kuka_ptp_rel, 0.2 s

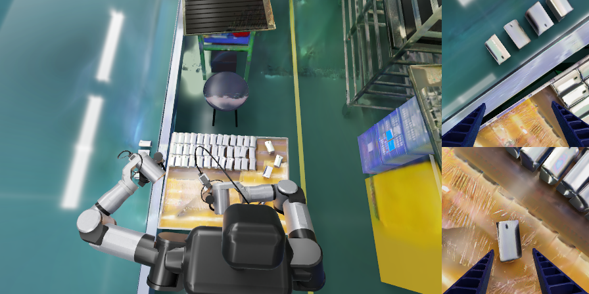R joints -66 -13 72 -104 -39 87 -32, 281 114 67, 29 25 -92, 65 -76 0, 55. L joints -27 82 -24 -116 64 88 -5, 343 406 145, 17 26 -95, 82 -57 0, 93. Camera 68 48 1319, 34 2 -94, 4 -100 -1

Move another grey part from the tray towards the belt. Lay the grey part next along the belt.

R: PTP_REL {A1 -0.13, A2 -0.25, A3 -0.90, A4 -1.10, A5 -0.93, A6 2.94, A7 3.00}
R: GRIP(57.9)
L: PTP_REL {A1 -0.17, A2 -1.23, A3 -0.70, A4 0.22, A5 -0.08, A6 -0.16, A7 0.38}
L: GRIP(87.5)
